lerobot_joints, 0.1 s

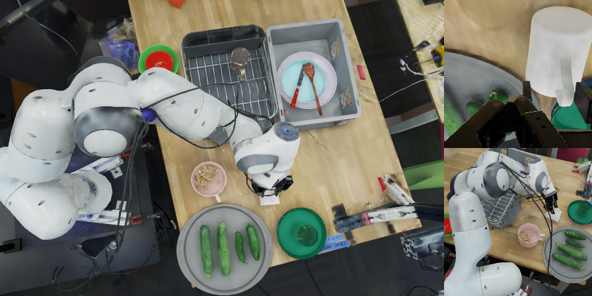R joints 35 48 -41 -108 4 141 95, 608 -116 101, -7 -45 -89, 100 -9 -3, 46. Camera 442 -86 1114, 3 15 -99, 98 -18 0
{"j1.pos": 35.2, "j2.pos": 48.1, "j3.pos": -40.8, "j4.pos": -107.7, "j5.pos": 3.9, "j6.pos": 141.1, "j7.pos": 94.7, "grip.pos": 51}

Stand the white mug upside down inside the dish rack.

{"j1.pos": 47.9, "j2.pos": 65.2, "j3.pos": -51.1, "j4.pos": -99.4, "j5.pos": -5.3, "j6.pos": 131.5, "j7.pos": 111.8, "grip.pos": 51}
